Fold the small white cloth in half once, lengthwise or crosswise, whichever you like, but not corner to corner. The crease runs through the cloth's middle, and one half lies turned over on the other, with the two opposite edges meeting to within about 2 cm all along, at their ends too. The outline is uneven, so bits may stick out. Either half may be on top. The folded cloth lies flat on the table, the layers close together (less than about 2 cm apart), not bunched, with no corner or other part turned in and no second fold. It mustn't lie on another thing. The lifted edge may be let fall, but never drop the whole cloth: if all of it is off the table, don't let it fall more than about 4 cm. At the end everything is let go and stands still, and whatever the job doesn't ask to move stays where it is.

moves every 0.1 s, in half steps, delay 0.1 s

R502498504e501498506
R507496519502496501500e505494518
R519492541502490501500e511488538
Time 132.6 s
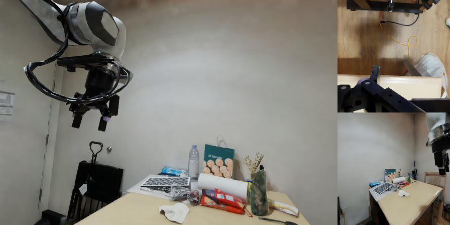C495 R444509362491598484406497533088e419432258

R531488570503482502500e520480565
R546484601506476502500e531474596
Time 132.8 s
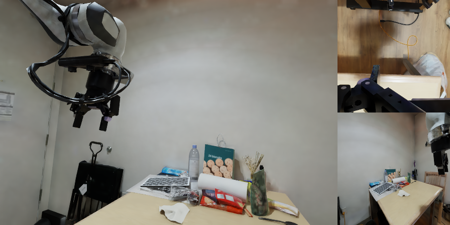C495 R445508364491599485405496531088e419432260

R565486628506470502500e540472626
R583494651506466502500e551476652
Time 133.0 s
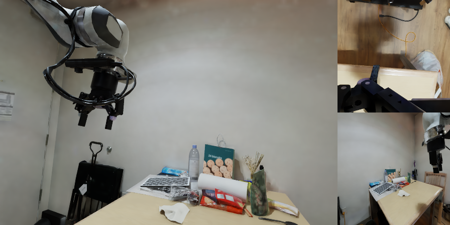C495 R447507373492599488403495524088e422430267

R598504668505460503500e561484675
R612518684505458503500e573498693
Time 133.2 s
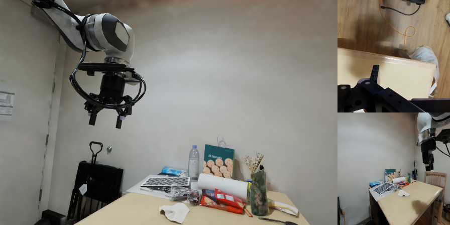C495 R451507380493599489402495517088e424428273

R623536696505454503500e581514705
R633554703506452502500e590534711
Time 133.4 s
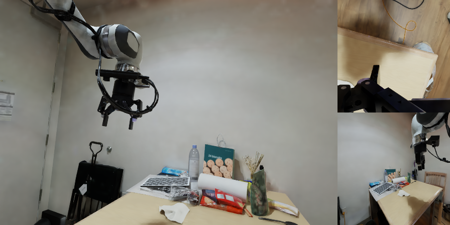C495 R458508392493599491400493507088e428428285

R641574706506450502500e596558712
R646592702507448500500e599580707
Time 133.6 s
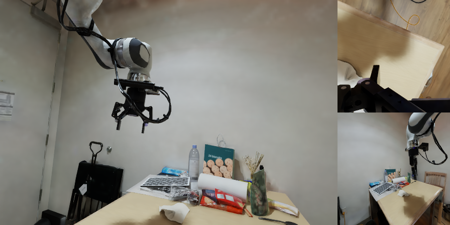C495 R467512406493599492400493495088e434429298

R651610693507448500500e603602698
R652626682507448500500e603622686
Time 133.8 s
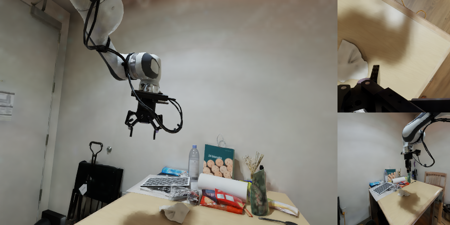C495 R477519419494600493402493483088e440434312

R649640668507450500500e602640671
R643650650508452498500e597654651
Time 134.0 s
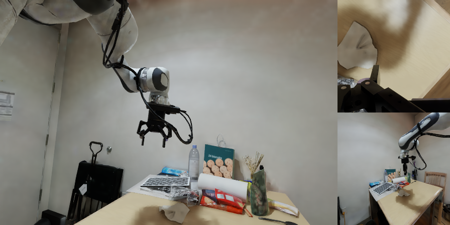C495 R489531434495600494406493468088e448444327

R638654632509454497500e590662630
R630654613508456495500e582664608
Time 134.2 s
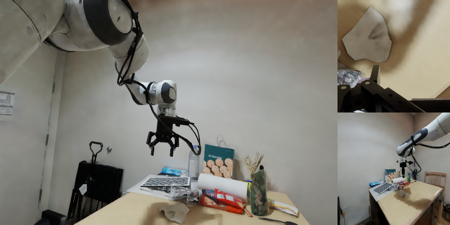C495 R499543442496600496410494457088e454453337

R618646593508460495500e573662590
R605634577508462495500e563654572
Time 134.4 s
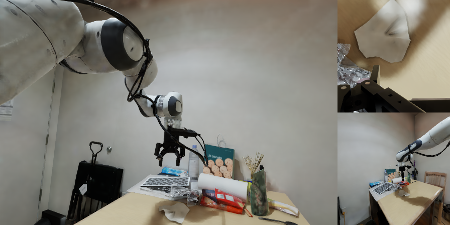C495 R505552447497600496413495450088e458461342

R590620563507468497500e553642554
R576600549507472497500e543624540
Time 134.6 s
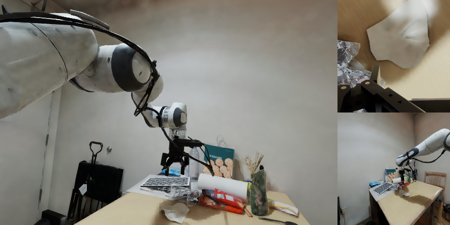C495 R513566452498600497419497441088e463473348

R560576539507478497500e533600526
R544548531507484497500e522572517
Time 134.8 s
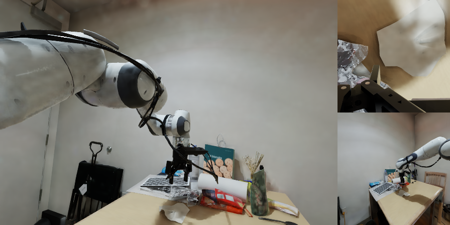C495 R517573454499600497422497437088e466481350

R530520524506490499500e515544510
R520502517506494499500
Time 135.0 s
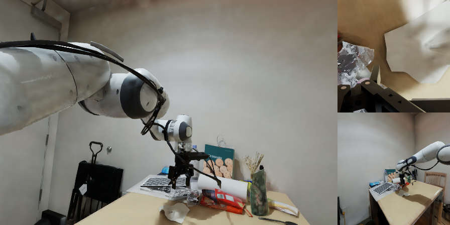C495 R519576455499600497424498435088e467484351

R513494513506494499500
R509494508
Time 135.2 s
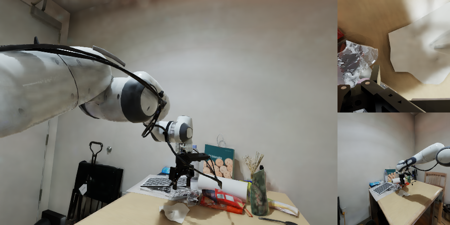C495 R520576456499600498424499435088e467486352

R508496505
R508496505
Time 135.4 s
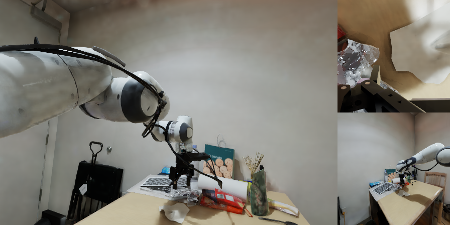C495 R520576456500600499425499434088e467486352

R508498503
R506498502
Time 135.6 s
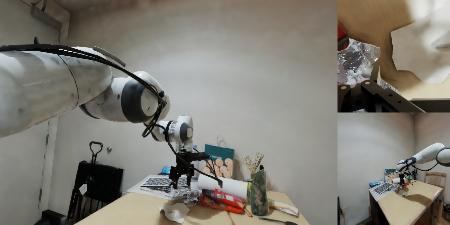C495 R521576457499600500425499434088e467486351

hold
hold
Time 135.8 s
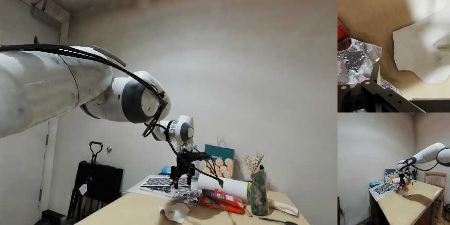C495 R521576457499600500425500433088e468486351

hold
hold
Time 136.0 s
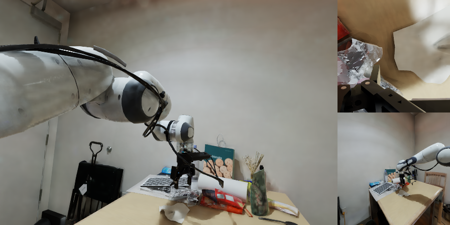C495 R521576457499600500426500433088e468486351

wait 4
R508512498501500498460
R519524496502500497460
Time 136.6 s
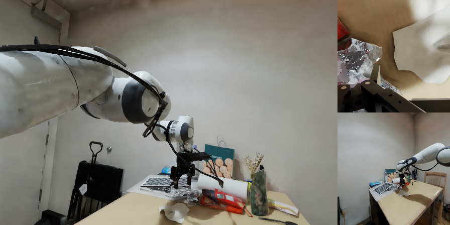C495 R521576457500600500426500433086e468486351

R532546492503498495460
R542564487504498493460
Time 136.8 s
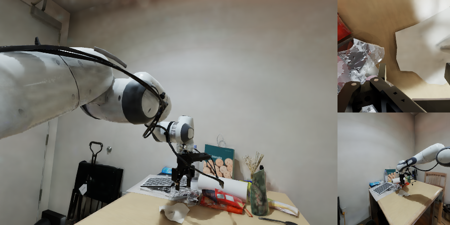C495 R522577457501600501426501433069e468487351

R544576483504498493460
R541578481504498493469
